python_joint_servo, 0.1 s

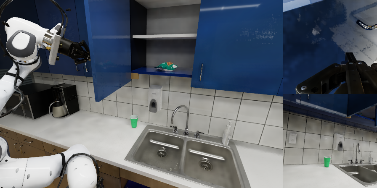R joints -37 -70 25 -107 -9 97 -41, 237 49 763, 57 -71 -42, 0 50 -86, 0. Camera -361 -432 824, 88 34 -32, 36 -93 0
arm.servo_j([-0.654, -1.225, 0.442, -1.873, -0.158, 1.693, -0.720])
arm.gripper.move(0.000)

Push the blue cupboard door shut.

arm.servo_j([-0.647, -1.222, 0.424, -1.887, -0.164, 1.700, -0.733])
